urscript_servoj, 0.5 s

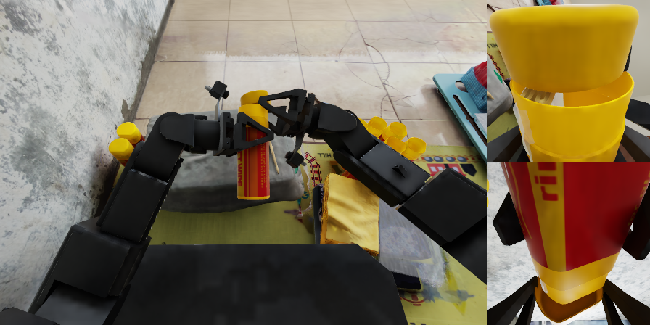R joints -27 27 47 -82 61 -29 -42, 536 -15 443, 14 97 19, -39 -12 91, 64. L joints 12 -12 -22 104 81 6 -67, 476 -14 418, 11 -96 -27, -39 -29 88, 64. Torso joints 320. Base. Camera 219 23 775, 49 0 -87, -1 -100 0
servoj([-0.4743, 0.4690, 0.8159, -1.4231, 1.0612, -0.4979, -0.7250]) # right
rq_move(91) # right
servoj([0.2181, -0.2127, -0.3830, 1.8227, 1.4219, 0.1032, -1.1762]) # left
rq_move(93) # left
set_torso([0.320])
set_base([0.000, 0.000, 0.0000])

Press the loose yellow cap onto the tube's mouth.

servoj([-0.4526, 0.4672, 0.8129, -1.4490, 1.0794, -0.4940, -0.6798]) # right
rq_move(104) # right
servoj([0.2181, -0.2127, -0.3820, 1.8227, 1.4219, 0.1032, -1.1763]) # left
rq_move(108) # left
set_base([0.000, 0.000, -0.0005])
